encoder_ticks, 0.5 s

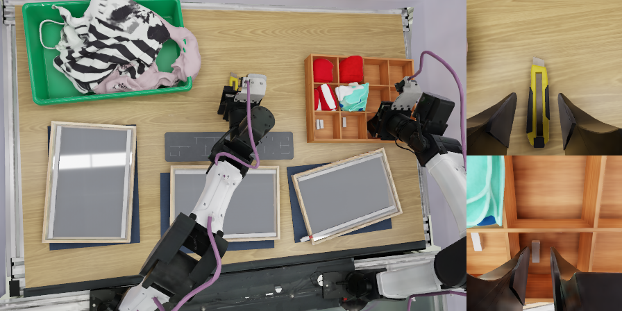R joints -9 113 78 -24 -5 -9, 450 -367 30, 50 1 -86, 1 -100 0, 24. L joints -34 128 82 18 -27 -14, 524 38 47, 91 -6 -42, -6 -100 0, 47. Camera 304 199 864, 7 -18 -98, -2 -98 18
1944,3334,2935,1779,1989,1949,24,1658,3500,2980,2258,1739,1890,47

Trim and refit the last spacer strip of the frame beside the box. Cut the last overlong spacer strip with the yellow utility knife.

1944,3317,2953,1746,1990,1950,24,1658,3500,2978,2258,1739,1890,48
